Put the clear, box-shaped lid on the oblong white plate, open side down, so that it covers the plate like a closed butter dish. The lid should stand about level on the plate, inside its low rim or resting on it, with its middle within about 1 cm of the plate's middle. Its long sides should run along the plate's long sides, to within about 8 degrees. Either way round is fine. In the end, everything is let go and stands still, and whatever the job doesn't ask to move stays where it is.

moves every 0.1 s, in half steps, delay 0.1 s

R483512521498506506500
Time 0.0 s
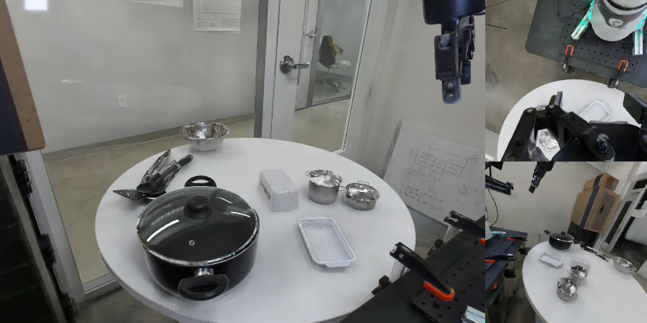C527 R587529369532594493436516425081e641438284

R467526543496512509500
R465526547496514509500
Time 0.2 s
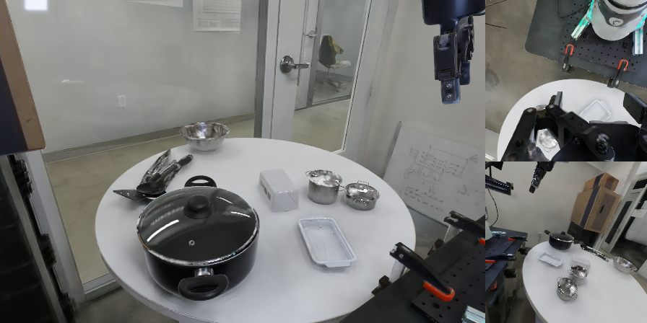C527 R586530371531595494436516425081e640437285

R459534557496518511500
R452538565495518513500
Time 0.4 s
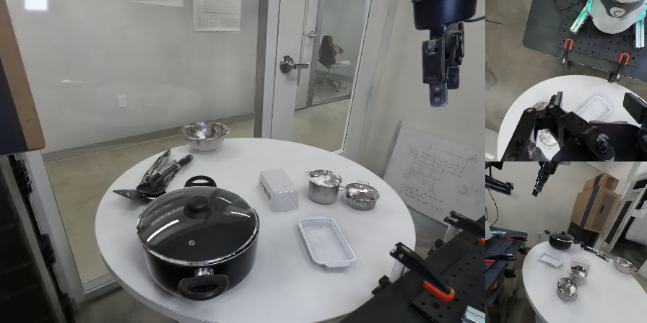C527 R583534375528596492433514427081e636434290

R446542574496520516500
R443546577496522516500
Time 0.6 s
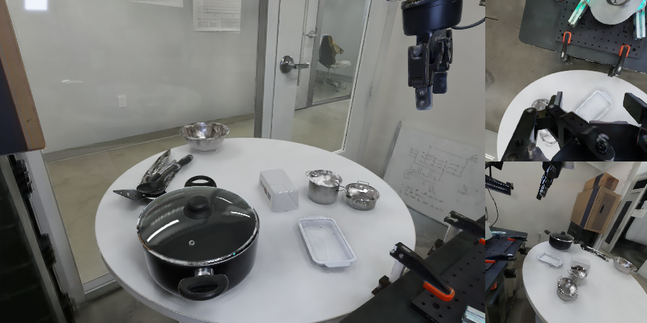C527 R581536379525596492431512429081e633432294

R442548581496522516500
R442548581496522516500
